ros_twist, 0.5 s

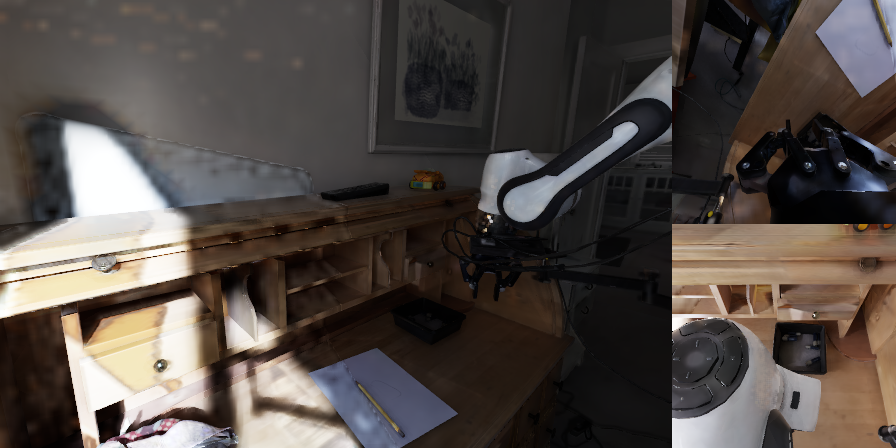R 509 -74 204, 9 -10 -99, 83 56 1, 39. Camera 179 679 539, 75 -63 -21, -65 -76 0

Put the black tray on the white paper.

twist: {linear: {x: 0.080, y: -0.040, z: -0.063}, angular: {x: 0.00, y: -0.13, z: -0.47}}
gripper: {position: 0.040}
